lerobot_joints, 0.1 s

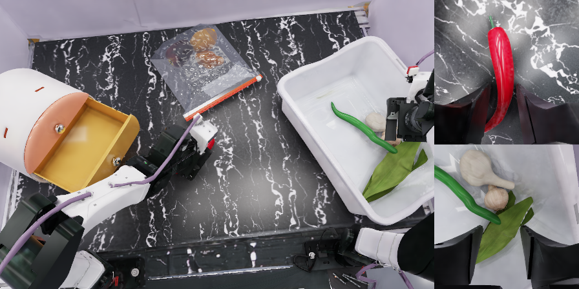R joints -27 82 61 -42 8 -18, 266 -479 117, 35 -34 -87, -23 -94 27, 58. L joints -40 95 45 0 6 6, 281 59 18, 45 -49 -75, -74 -68 0, 41. Camera 17 10 825, 35 -2 -94, -9 -100 -1
{"right_j1.pos": -26.8, "right_j2.pos": 81.8, "right_j3.pos": 60.8, "right_j4.pos": -41.9, "right_j5.pos": 7.6, "right_j6.pos": -18.0, "right_grip.pos": 68, "left_j1.pos": -39.5, "left_j2.pos": 95.4, "left_j3.pos": 44.8, "left_j4.pos": 0.2, "left_j5.pos": 6.2, "left_j6.pos": 6.2, "left_grip.pos": 48}

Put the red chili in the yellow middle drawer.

{"right_j1.pos": -26.9, "right_j2.pos": 83.4, "right_j3.pos": 62.3, "right_j4.pos": -42.6, "right_j5.pos": 4.9, "right_j6.pos": -23.1, "right_grip.pos": 70, "left_j1.pos": -39.6, "left_j2.pos": 97.0, "left_j3.pos": 44.7, "left_j4.pos": 1.3, "left_j5.pos": 6.1, "left_j6.pos": 5.7, "left_grip.pos": 47}
